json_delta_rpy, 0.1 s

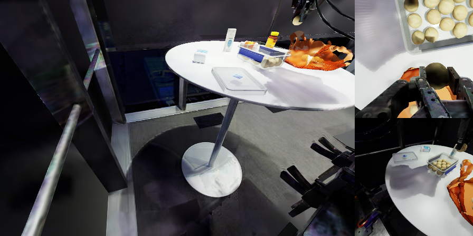R 624 -289 194, 0 -4 -100, 93 -37 1, 34. Camera 300 522 226, 63 -44 -64, -54 -84 4

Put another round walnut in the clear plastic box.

{"arm": {"position": {"x": 7.1, "y": 12.2, "z": -2.3}, "rotation": {"roll": 0.4, "pitch": 0.1, "yaw": 1.3}, "grip": 0.00}}
